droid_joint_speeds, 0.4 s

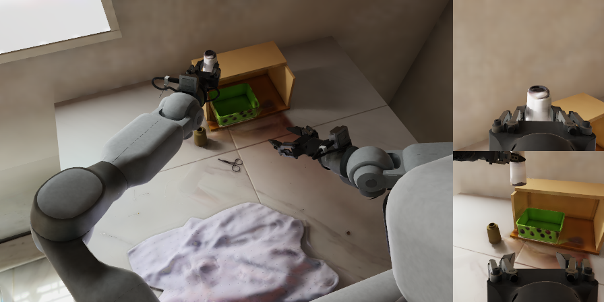R joints 42 20 -95 127 99 -3 37, 547 -166 157, 81 28 -51, 32 -95 -1, 70. L joints 144 68 -95 -70 -106 -2 -14, 796 -41 255, 83 -49 -26, -51 -86 0, 39. Camera 39 174 961, 52 -18 -83, -33 -94 0

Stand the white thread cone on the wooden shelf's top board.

[-0.47, 0.97, 0.29, -0.57, 0.16, 0.32, 0.34, 0.22, 0.20, 0.44, -0.03, 0.82, -0.02, 0.07, 0.33, 1.00]
